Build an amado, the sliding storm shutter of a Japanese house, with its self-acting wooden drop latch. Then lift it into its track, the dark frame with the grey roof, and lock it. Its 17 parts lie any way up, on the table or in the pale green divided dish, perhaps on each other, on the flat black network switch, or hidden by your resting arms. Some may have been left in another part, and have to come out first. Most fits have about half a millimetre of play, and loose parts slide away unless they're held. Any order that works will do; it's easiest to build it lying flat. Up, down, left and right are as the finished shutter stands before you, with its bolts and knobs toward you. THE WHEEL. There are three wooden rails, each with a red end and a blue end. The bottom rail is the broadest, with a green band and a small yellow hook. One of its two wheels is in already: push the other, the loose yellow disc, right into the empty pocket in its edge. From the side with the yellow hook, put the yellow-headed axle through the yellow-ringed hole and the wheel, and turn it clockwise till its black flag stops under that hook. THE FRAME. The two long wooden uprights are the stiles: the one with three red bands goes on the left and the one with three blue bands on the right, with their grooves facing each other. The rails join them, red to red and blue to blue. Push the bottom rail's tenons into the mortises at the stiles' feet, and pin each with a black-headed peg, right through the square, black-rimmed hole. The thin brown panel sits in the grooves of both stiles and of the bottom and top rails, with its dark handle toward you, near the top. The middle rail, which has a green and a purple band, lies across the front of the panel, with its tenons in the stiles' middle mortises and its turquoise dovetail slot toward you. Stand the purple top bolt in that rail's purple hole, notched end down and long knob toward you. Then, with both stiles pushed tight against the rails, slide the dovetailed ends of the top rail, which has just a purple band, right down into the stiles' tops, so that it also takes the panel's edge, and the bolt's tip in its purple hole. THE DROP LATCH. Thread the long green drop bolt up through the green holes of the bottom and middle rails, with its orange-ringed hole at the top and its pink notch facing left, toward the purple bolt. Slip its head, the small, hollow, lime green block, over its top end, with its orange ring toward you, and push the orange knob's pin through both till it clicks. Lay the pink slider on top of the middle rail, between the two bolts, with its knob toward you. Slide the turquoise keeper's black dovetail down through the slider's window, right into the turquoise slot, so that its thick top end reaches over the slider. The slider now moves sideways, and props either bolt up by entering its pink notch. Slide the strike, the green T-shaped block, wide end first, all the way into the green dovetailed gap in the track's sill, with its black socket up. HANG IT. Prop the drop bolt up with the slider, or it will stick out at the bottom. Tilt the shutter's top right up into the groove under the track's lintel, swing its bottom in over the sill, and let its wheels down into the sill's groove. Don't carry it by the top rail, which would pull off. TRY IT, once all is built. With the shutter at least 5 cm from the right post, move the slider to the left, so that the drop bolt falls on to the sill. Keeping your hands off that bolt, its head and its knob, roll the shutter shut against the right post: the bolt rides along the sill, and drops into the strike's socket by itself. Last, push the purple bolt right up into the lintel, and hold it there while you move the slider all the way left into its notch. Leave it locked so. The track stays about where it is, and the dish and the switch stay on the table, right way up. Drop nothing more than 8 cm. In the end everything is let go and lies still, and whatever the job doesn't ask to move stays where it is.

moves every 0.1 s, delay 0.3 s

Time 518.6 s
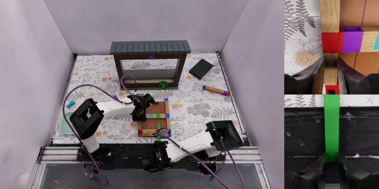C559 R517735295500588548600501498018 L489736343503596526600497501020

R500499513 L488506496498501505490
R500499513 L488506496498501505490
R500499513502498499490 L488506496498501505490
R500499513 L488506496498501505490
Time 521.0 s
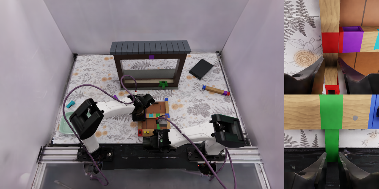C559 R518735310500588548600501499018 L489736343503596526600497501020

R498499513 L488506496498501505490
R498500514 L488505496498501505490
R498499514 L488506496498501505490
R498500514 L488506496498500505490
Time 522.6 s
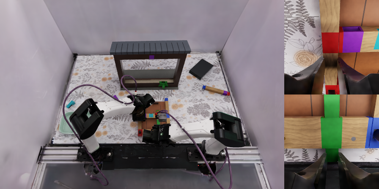C559 R518735317500588548600500500018 L489736343503596526600497501020

L488506496498500505490
L488506496498501505490
L488506496498501505490
L488506496498500505490
R500501499500500500490 L488506497498500505490
R501501497499500499490 L488506496498501505490
R501501497 L488506496498501505490
R501501497 L489506496498501505490
R501501497 L488506496498501505490
R501501497 L488506496498500505490
R501501497 L488506496498500505490
R501501497 L488506496498501505490
R500501498 L488506496498501505490
R500501498 L488506496498501505490
L488506496498501505490
L488506497498500505490
L491504498499500504490
L494502498499500503490
L497500499500500502490
L499499501500500500490
L499499501500500500528
L499499501500500500528
L499499501500500501526
L493498499500500503500
L490498497500500505500
L489499497499500505500
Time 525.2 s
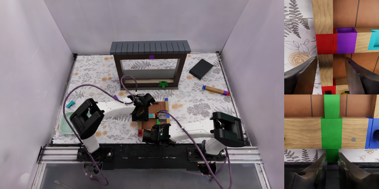C559 R518735317500588548600500500018 L492736344506596527600494500045

L490499497499500505500
L491492497500500504500
L493485497
L490473496
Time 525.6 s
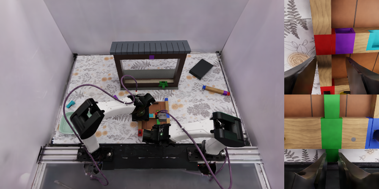C559 R518735317500588548600500500018 L491736344505596526600495501047

L487462495501499501500
L463459494501495500500
L440462493500490501500
L418472491498487503500
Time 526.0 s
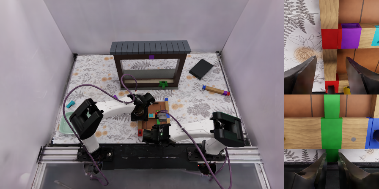C559 R518735317500588548600500500018 L489733343502597525600497501047

L406483486496486506500
L406494482494488507500
L409499481493490506500
L410504481493491505505
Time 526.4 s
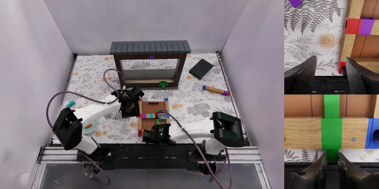C559 R518735317500588548600500500018 L475719344503595530599493512047

L413506480493492504505
L416512479494494503505
L420515480494496502500
L422520481495497501500
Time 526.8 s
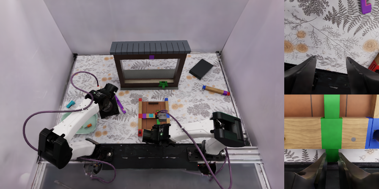C559 R518735317500588548600500500018 L443715342493596528594497535051

L425523484496499501500
L427527489498500500500
L428530495500500501500
L451523502502504501500
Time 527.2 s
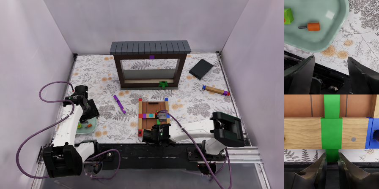C559 R518735317500588548600500500018 L418717337486596522587501550052

L475517506503508501500
L495510508504510500500
L501505508505508500500
L502506505504505499500
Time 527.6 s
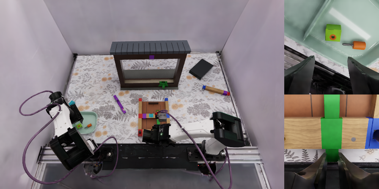C559 R518735317500588548600500500018 L398723332483597516581504558052

L503506504503504499500
L503506503502503499500
L502503502
L501501502
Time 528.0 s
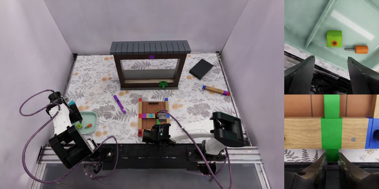C559 R518735317500588548600500500018 L397724334484597520585503552052

hold
hold
hold
hold
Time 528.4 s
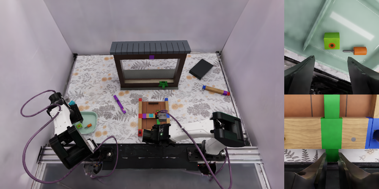C559 R518735317500588548600500500018 L397725335485596522586502551052

L500509500
L500515501500499499500
L499520502
L498515504
L497513506
L497511506
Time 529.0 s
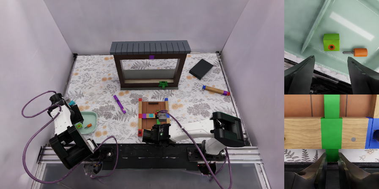C559 R518735317500588548600500500018 L397727334485597522586502551052

L498511504
L498511503
L498511504
L498511504
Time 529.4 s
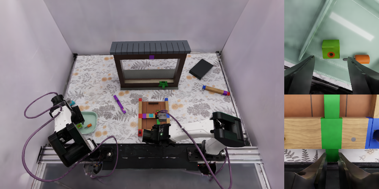C559 R518735317500588548600500500018 L397731335485596522586502551052

L499510503
L499507502
L499504502
L500502502
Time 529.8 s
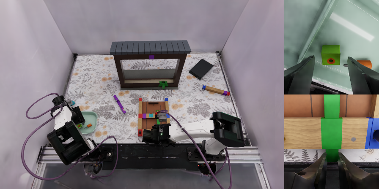C559 R518735317500588548600500500018 L397734335485596522586502551052

L500502501
L501503500
L501502500
hold
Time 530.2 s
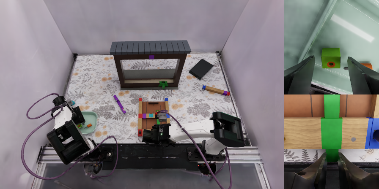C559 R518735317500588548600500500018 L396735336485596523586502551052

hold
hold
L500500500501500500460
L500500500501500500460
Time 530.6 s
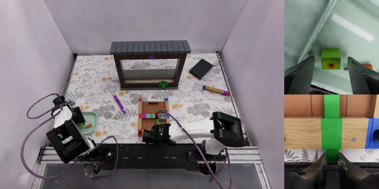C559 R518735317500588548600500500018 L396736336485596522586501551052

L500500500500500500460
L500500500500500500474
L500500500500500500474
L500500500500500500474
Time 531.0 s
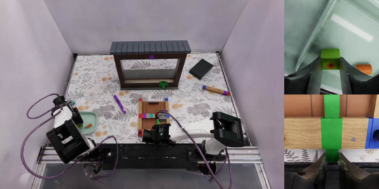C559 R518735317500588548600500500018 L397736336485596522586501551026

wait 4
L500487500
L501474500
L516465504500502500490
L530459510500504500490
L552464513499506499490
L564471511497505498490
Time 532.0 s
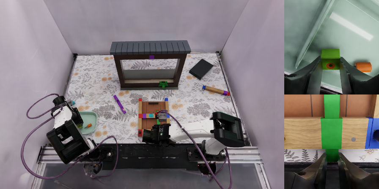C559 R518735317500588548600500500018 L397734336486597522586501551026

L570477509495503498490
L569478510496501499490
L568480513497500501490
L566482515497499502490
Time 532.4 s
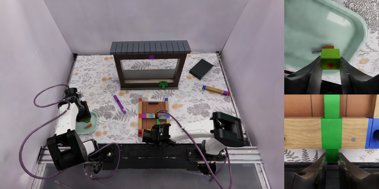C559 R518735317500588548600500500018 L414725342492596526592498539026

L564486516498499502490
L561487518499498503490
L557489518500498503490
L556490519501499503490
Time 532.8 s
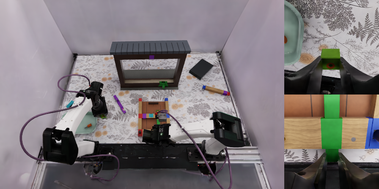C559 R518735317500588548600500500018 L439721346497597523596497527026

L554492519501500503490
L553493519502501504490
L553494520502502504490
L553496520503503504490
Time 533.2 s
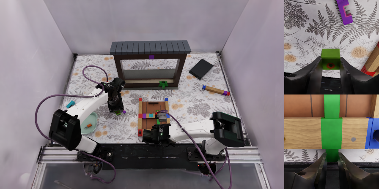C559 R518735317500588548600500500018 L460720351498598521598497522026

L553497519503503504490
L553499519503504504490
L557501520503505504490
L560504522503506504490
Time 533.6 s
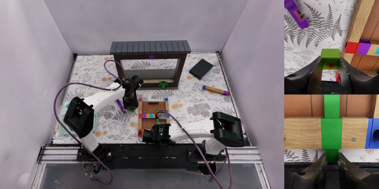C559 R518735317500588548600500500018 L480720356499598521599497516026

L558505521503506504490
L554506519503506504490
L541505515503504504490
L531503513503504504490
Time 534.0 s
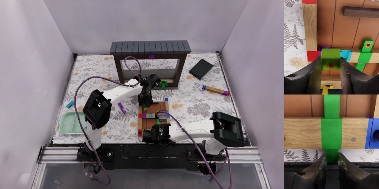C559 R518735317500588548600500500018 L501723362502597522600497508026

L515507509503502505490
L505511507503501505490
L496509504503500505490
L495504505503499504490
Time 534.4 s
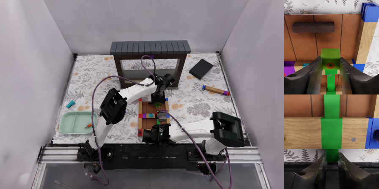C559 R518735317500588548600500500018 L518727367504597524600495501026

L495502505503499504490
L495501505503499504490
L495501505503499504490
L495501505503500504490
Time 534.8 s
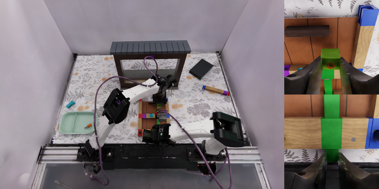C559 R518735317500588548600500500018 L519729367503597523600497500026

L496501504502500503490
L497499502
L499498501
L499497501
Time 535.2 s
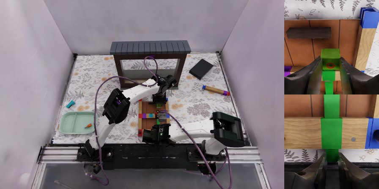C559 R518735317500588548600500500018 L518730367501597525600499501026

L500497500
L500497500
L500498500
L500499499
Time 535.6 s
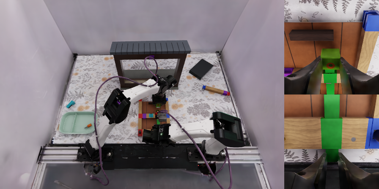C559 R518735317500588548600500500018 L518730368500597526600500501026

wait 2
L500501499
L500504499
L500505498
L499507498
L499509498500500500490
L499511497
L500511498
L500510498
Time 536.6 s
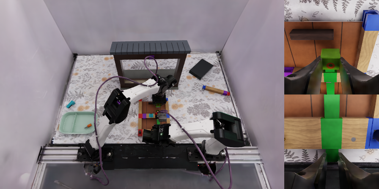C559 R518735317500588548600500500018 L517730368499597525600500501026

L501508499
L501505500
L502503500
L501502500
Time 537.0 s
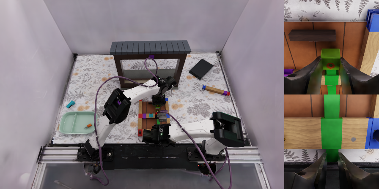C559 R518735317500588548600500500018 L517732367499597525600501501026

L501502500
hold
L501498501
L502497501
